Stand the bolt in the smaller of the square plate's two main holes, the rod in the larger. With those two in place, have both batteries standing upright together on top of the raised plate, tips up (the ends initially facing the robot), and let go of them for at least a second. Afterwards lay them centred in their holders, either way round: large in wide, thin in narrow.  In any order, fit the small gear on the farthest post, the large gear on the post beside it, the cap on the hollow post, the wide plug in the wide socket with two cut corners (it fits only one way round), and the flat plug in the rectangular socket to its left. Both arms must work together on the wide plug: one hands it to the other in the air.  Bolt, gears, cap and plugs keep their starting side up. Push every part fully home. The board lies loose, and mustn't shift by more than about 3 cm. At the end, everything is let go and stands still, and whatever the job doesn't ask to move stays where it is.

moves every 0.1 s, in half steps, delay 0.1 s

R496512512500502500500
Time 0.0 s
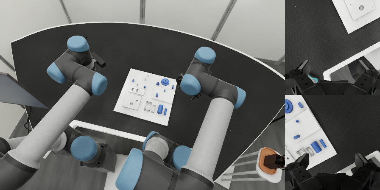C562 R564695357498600497568499427085 L437694369498600497570500429085

R489524523500506500500
R471560566502516499475
R455588599502526499475
R441612630501532497460
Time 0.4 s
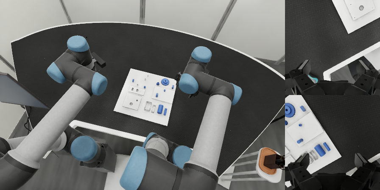C562 R561701365499600499564500423076 L437694369498600497570500429085

R439616635499534498467
R441618630499532498466
R446616620500530500478
R462612578500520500491
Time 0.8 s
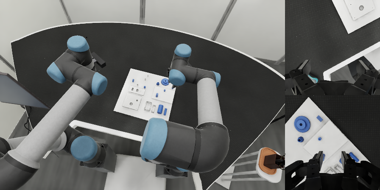C562 R552719386500600499549500413035 L437694369498600497570500429085

R478612544500512500500
R493606511
R496600501
R498566494
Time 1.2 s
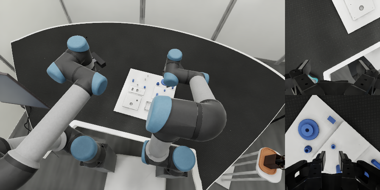C562 R547740398500600501540501408026 L437694369498600497570500429085

R497538492
R498514494
R497510492
R498506494
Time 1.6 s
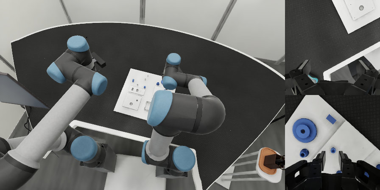C562 R547746398500600500540500408026 L437694369498600497570500429085

R498506494
R498506494
R498506494
R499504496
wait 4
R499504498
R499510498
R499528498
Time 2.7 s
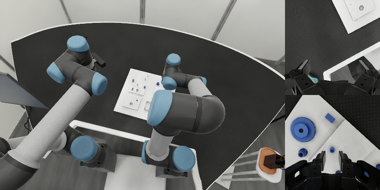C562 R547747397500600500540500408026 L437694369498600497570500429085

R500544500
R500550500
R500546500
R500528500500500500494
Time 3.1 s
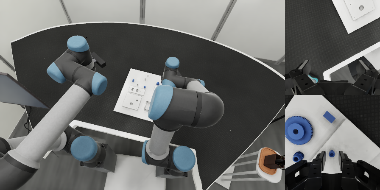C562 R547755397500600500540500408026 L437694369498600497570500429085

R500514500500500500494
R501502502500500500494
hold
hold
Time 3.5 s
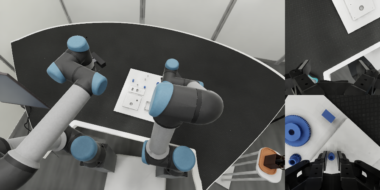C562 R547758397500600499540499408020 L437694369498600497570500429085

hold
hold
R501498502502500499489
R501500502502500499489
R501500502500500500481
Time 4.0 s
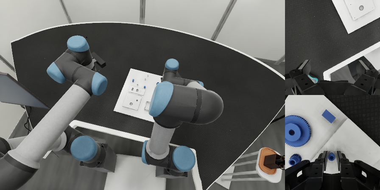C562 R547758397500600500540500408015 L437694369498600498570500429085

R500500500500500500489
R500488500500500500489
R500476500500500500489
R500440500
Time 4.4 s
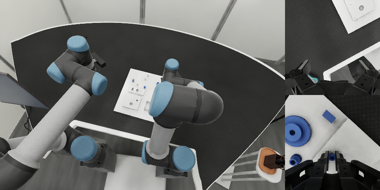C562 R547757397500600500540500408011 L437694369498600498570500429085

R500414500
R488418496502504499490
R476442494502506499490
R432474476502520499490
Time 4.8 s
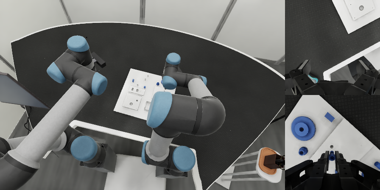C562 R546745396500600499539499408011 L437694369498600498570500429085

R397486463500530500490
R364496448500540500490
R359496447500542500490
R355500442500544500490
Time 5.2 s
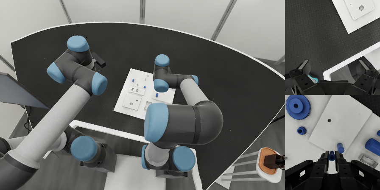C562 R527742390500600499521499402011 L437694369498600498570500429085

R356504444500544500490
R373530451501538502490
R391554457501532502490
R435564475500518500490
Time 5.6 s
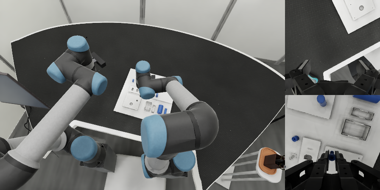C562 R503745380500600500495500400011 L437694369498600498570500429085

R467558485500508500490
R494534496
R499518496
hold
